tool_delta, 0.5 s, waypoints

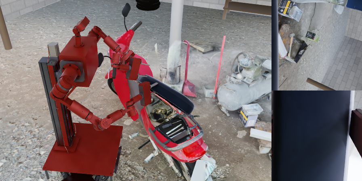R 155 1095 1645, 67 6 74, -11 -98 17, 48. L 83 1010 1745, 75 41 51, 22 -89 39, 80. Camera 1937, 0 56 83, 100 0 0

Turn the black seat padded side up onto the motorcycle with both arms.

R500499500500500500461 L500500500500500500500
